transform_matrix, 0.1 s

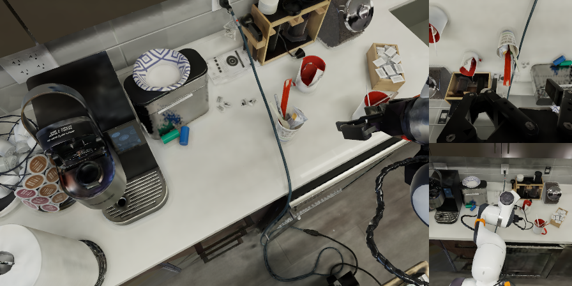R 497 -75 344, 55 3 -83, -5 100 0, 76. Camera 334 342 902, 39 -19 -90, -43 -90 0
matrix: -0.832 -0.053 0.553 0.497 -0.046 0.999 0.026 -0.075 -0.553 -0.004 -0.833 0.344; gripper: 0.076

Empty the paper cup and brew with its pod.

matrix: -0.818 -0.037 0.574 0.494 -0.032 0.999 0.020 -0.076 -0.574 -0.002 -0.819 0.347
